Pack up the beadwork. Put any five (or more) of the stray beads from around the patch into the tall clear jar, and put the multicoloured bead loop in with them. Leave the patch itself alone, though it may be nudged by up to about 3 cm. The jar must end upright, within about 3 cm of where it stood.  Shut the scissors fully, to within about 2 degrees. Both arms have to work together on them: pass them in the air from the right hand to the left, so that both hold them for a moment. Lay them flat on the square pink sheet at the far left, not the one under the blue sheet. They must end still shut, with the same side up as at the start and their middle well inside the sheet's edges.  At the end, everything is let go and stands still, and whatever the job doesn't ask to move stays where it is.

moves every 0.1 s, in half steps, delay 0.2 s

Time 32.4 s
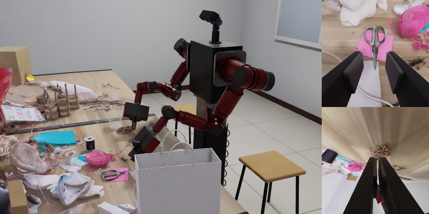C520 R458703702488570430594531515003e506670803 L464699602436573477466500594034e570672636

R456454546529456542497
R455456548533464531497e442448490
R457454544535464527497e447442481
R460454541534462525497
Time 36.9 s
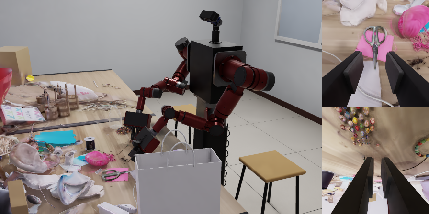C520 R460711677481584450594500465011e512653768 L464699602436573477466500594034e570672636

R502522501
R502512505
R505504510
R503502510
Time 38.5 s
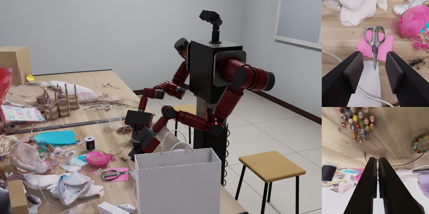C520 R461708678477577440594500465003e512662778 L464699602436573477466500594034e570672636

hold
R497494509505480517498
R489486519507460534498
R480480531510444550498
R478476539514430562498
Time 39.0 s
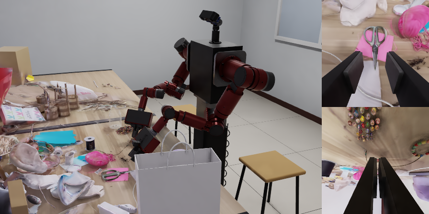C520 R461706679477576439597510476003e510663781 L464699602436573477466500594034e570672636

R467470556524432557498
R457466572532438552498
R451460578536448541498e440464532
R449460584541458527498e444454514
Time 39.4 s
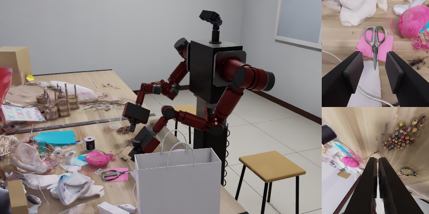C520 R456701689478575438582549530003e501662791 L464699602436573477466500594034e570672636

R451454578539458520497
R448454579538458520497
R448456581537460515498
R450460582538462512498e467446492
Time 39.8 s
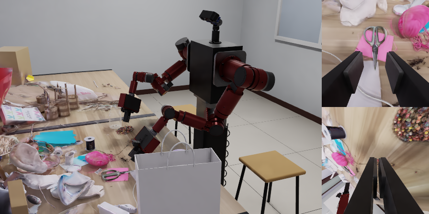C520 R446693707481587456553547570003e489652795 L464699602436573477466500594034e570672636

R444464591536468506498e476454491
R445472595533476501498
R443490594528490499498
R444508592525500496498
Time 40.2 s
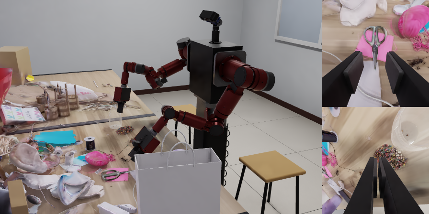C520 R435686727484596478527526593003e481641795 L464699602436573477466500594034e570672636

R467542552515500495498e507504486
R494568504504500495498
R499572497
R496566494503500497498
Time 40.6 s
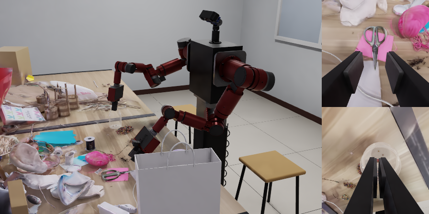C520 R426691741487599491525512596003e480637794 L464699602436573477466500594034e570672636

R499538497503500497514
R503508499501500498508
hold
hold
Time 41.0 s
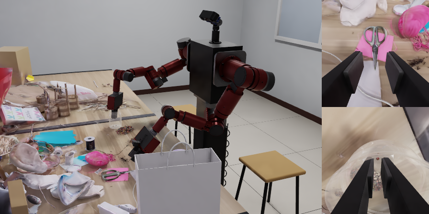C520 R425701741489599493526510596012e482639791 L464699602436573477466500594034e570672636

hold
hold
hold
hold
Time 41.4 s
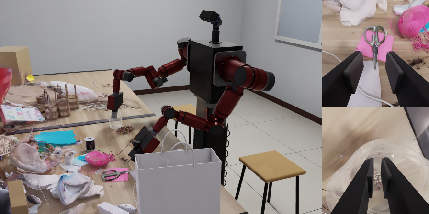C520 R425701741489599493526510596011e482639791 L464699602436573477466500594034e570672636

R503466503499500502500
R508434507499500504500
R508422494494510506500
R509416482490520505500
R517452457484538503500
R523490436480556501500e529526461
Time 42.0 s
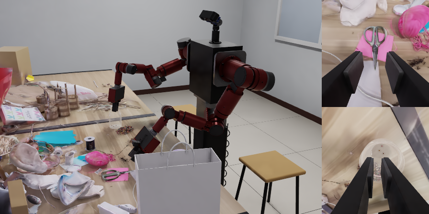C520 R427688740486599491531513594011e481638794 L464699602436573477466500594034e570672636

R531510430480558497500e538534452
R538514424477556494500
R534520429477556494500
R533526431477556494500
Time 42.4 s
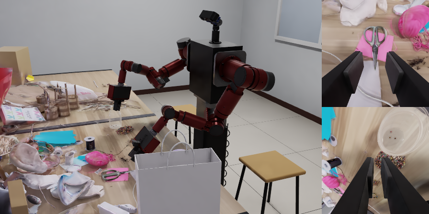C520 R432685725480596482571527565011e486642787 L464699602436573477466500594034e570672636

R533534431475556493500
R533540431476556491500
R535546432474554489500e552526461
R533546431474554489500e554524462
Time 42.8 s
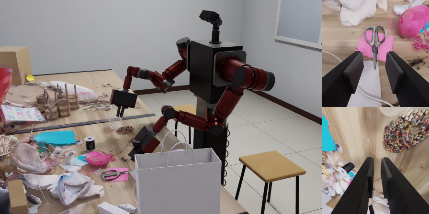C520 R438691710474593474593531521011e494648780 L464699602436573477466500594034e570672636

R538546429473554486500
R536544430473554486500
R534546434472552484500
R534544434472552484500
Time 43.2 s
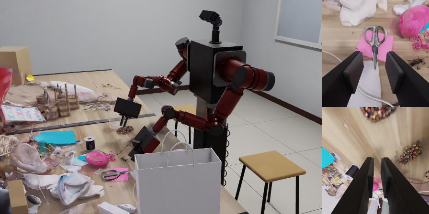C520 R444701695469589467594522473011e504652773 L464699602436573477466500594034e570672636

R533542437474548484500
R532538441474542484500
R518520468486522491500
R506504494
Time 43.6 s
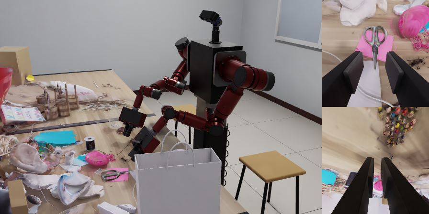C520 R449709683466585460580504440011e511652767 L464699602436573477466500594034e570672636

hold
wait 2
R502516501
R500530500
R500528500
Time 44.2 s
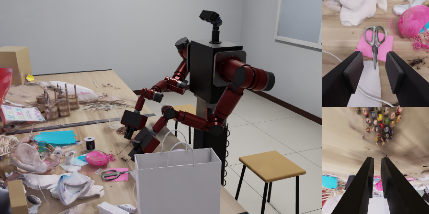C520 R451711680466585459577500436011e513651766 L464699602436573477466500594034e570672636

R502520501
R508512507
R512506515
R509504512
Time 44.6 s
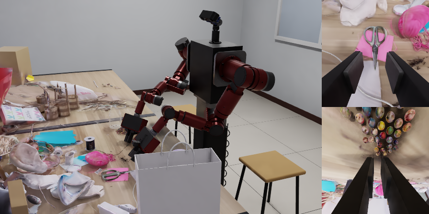C520 R451716681466585459577500436011e514651765 L464699602436573477466500594034e570672636

R505502504
R502500501500502500489e488500509
R500500500500502500489e486498510
R494502504
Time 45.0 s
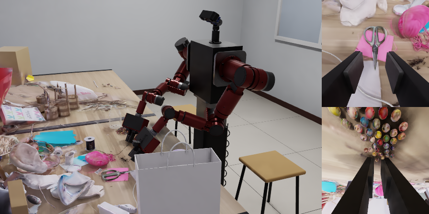C520 R453716682466585459576499435007e515654768 L464699602436573477466500594034e570672636

hold
R499484502494500506500
R500468500488500510498
R501470503488500510498
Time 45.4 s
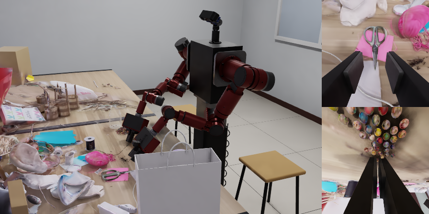C520 R452715682464584459576500435003e513655769 L464699602436573477466500594034e570672636

R502468501488500510497
R504486499492500506497e493516525
R504502499e489504513
hold
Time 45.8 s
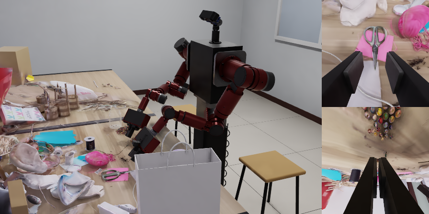C520 R452708682458577451576500435003e515661775 L464699602436573477466500594034e570672636

hold
hold
hold
hold
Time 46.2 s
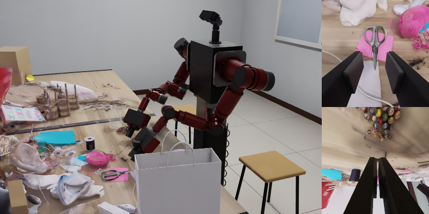C520 R452708682458576451576500435003e514662777 L464699602436573477466500594034e570672636

hold
R497494508510480514497
R493488514520460528497
R489484524529442542497
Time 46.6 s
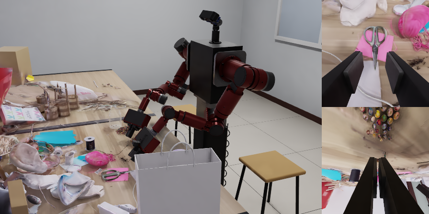C520 R452707682458576451578503438003e513662778 L464699602436573477466500594034e570672636

R485478529536428555497
R480476539542426555497
R476474549546426555497
R466462564548432538497
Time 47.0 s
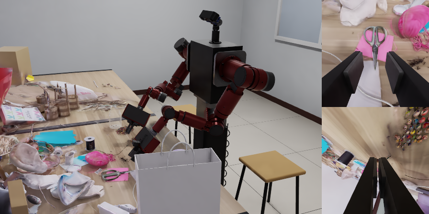C520 R450703687456573448589544487003e506663786 L464699602436573477466500594034e570672636

R460458581553442523497e434454525
R457448580551444518497e440446513
R460450575549444511497
R457452578546444508497
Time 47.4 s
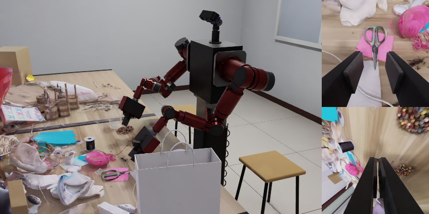C520 R444696702463582457565556550003e493656794 L464699602436573477466500594034e570672636

R457452580541446504497
R451460589537458496497e471452498
R448468598533468491497e481460493
R457490595524484485497
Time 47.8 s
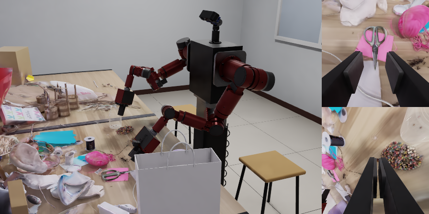C520 R436687721475593475533533589003e482642797 L464699602436573477466500594034e570672636

R452504598522500487497
R470538555514502490497
R494570506503500492497
R496574499
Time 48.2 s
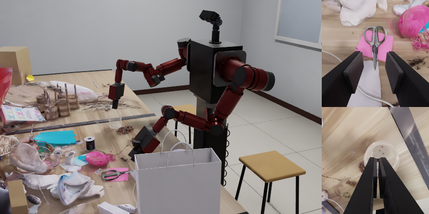C520 R426687741486599491525512596003e479636795 L464699602436573477466500594034e570672636

R496568494503500497497
R499538496503500497514e516508472
R503510499503500499508e509508486
R506502496
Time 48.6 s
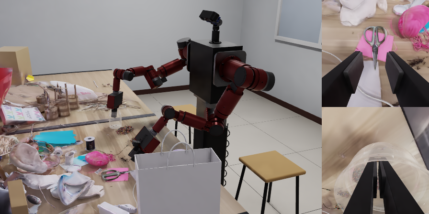C520 R424701741489599493526510596007e482639791 L464699602436573477466500594034e570672636

hold
hold
hold
hold
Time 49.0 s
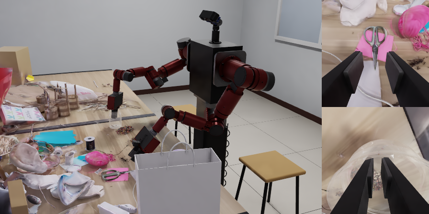C520 R425701741489599493526509596011e483639790 L464699602436573477466500594034e570672636

R505468504497500501500 L509496539498514493526
R508436507 L521490578497526486526
R513422500495510502500 L528488601498534482510
R519414488492518504500 L531488615499538480500
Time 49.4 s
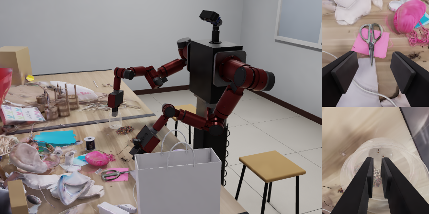C520 R426697741489599493526510596011e482639791 L466698608437575480473503596055e570672637

R540454470492536497500 L530492617499540485500e498500506
R560492456490556492500e531530462 L530500619501542485500e501504498
R569512450491558490500e541540455 L534514614498542487500
R575522446490556488500 L531518615501542490500
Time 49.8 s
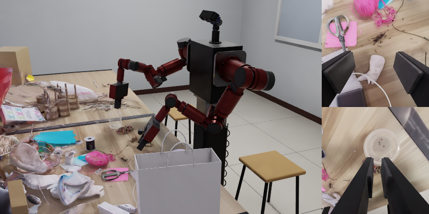C520 R433684738487599491548514586011e482639792 L473697633445584497503505600060e570672640

R571532449491556488500 L534530614503542491500
R571542451492558487500 L532536611503542492500e508508494
R573554452492558487500 L531536598505536493500e505508487
R571562451494558487500 L527532580501532496500
